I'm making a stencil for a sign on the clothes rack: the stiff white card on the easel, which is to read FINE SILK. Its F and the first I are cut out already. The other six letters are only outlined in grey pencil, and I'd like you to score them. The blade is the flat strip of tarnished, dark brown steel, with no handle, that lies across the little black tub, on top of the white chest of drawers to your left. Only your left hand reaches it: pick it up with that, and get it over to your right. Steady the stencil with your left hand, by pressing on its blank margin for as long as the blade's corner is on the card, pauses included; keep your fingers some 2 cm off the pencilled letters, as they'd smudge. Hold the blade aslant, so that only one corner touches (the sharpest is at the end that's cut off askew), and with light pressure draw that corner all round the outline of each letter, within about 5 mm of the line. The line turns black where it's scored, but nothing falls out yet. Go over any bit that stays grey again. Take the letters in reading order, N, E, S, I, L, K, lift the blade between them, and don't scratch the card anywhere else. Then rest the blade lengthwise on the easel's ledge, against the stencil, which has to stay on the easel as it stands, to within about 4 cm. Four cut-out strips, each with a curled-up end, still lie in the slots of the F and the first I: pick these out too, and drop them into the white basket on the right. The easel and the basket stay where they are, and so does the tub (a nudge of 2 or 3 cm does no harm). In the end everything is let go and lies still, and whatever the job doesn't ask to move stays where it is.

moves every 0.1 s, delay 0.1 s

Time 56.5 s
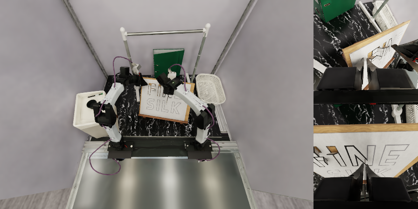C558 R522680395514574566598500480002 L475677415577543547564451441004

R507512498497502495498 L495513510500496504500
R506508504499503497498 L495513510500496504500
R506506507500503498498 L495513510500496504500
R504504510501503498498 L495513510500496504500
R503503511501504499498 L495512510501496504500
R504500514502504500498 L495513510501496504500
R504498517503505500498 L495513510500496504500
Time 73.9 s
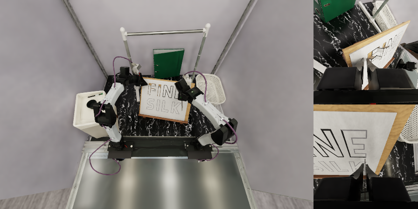C558 R545680383511574567599500483002 L475677415577543547564451441004

R494493505501501502498 L494507504500496504500
R493492505 L494508504500496504500
R492492505502501502498 L494508504500496504500
R491492505 L494507504500496504500
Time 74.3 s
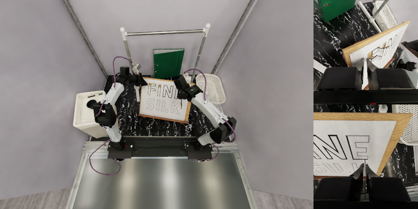C558 R544677385511573568599501483002 L475677415577543547564451441004

R493495503 L494507504500496504500
R492495503501501502498 L494507504500496504500
R491496503 L494507504500496504500
R490495505 L494507504500496504500
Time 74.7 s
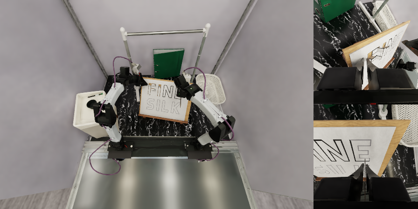C558 R543675387511572569598502482002 L475677415577543547564451441004

R489493506501501502498 L494507504500496504500
R489494506 L494507504500496504500
R489494505502501502498 L494507504500496504500
R489494505 L494507504500496504500
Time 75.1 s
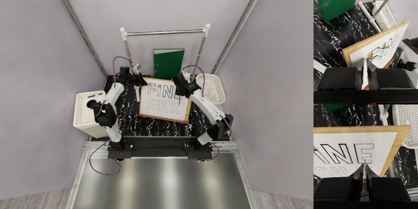C558 R541673390511571570598503481002 L475677415577543547564451441004

R489494505 L494507504500496504500
R489493506501501502498 L493507504500496504500
R491494506 L493507504500496504500
R492495506501501502498 L494507504500496504500
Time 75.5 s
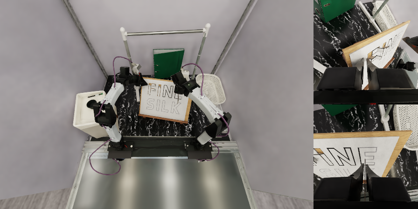C558 R539671393511569571598505480002 L475677415577543547564451441004

R493496507501502502498 L494507504500496504500
R493496508502502502498 L494507504500497504500
R493495509502503502498 L494507504500496504500
R494495510502503502498 L494507504500497504500
